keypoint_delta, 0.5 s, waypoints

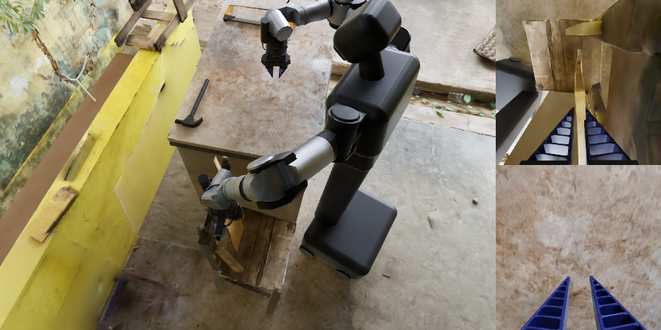R 87 1138 1087, 0 100 9, 100 0 -6, 29. L -117 1252 451, 3 100 -3, -97 3 25, 14. Camera 1204, -3 88 48, 100 4 0

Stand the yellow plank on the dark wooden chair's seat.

R500500500504500499495500500 L491512502516501495488501502
